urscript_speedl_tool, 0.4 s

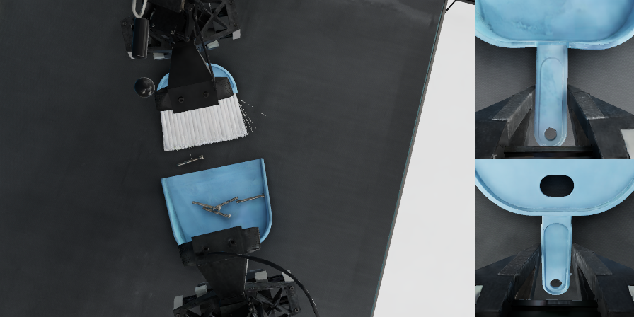R -83 659 263, -2 99 10, -98 0 -20, 24. L -12 667 -80, -7 95 30, 97 0 23, 23. Camera 693, -1 99 14, 100 1 0

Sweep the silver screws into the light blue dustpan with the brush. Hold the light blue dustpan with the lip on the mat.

speedl(in_tool([0.106, 0.000, -0.001, 0.00, 0.00, 0.00]), a=5) # right
rq_move(255) # right
speedl(in_tool([0.000, 0.000, 0.000, 0.00, 0.00, 0.00]), a=5) # left
rq_move(255) # left
